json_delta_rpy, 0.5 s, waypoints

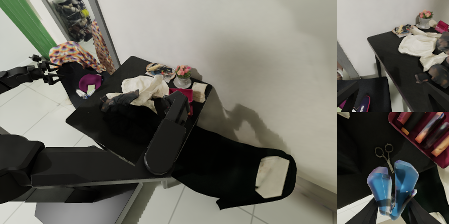R 483 -433 123, 3 -12 -99, 88 -46 8, 40. L 393 281 208, 81 -47 -34, -50 -87 0, 92. Camera 129 -572 805, 46 25 -85, 48 -88 0

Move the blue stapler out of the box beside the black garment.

{"right": {"position": {"x": -61.6, "y": -7.5, "z": 2.7}, "rotation": {"roll": 1.5, "pitch": 1.2, "yaw": -19.2}, "grip": 0.29}, "left": {"position": {"x": 0.0, "y": -0.1, "z": 0.1}, "grip": 0.93}}
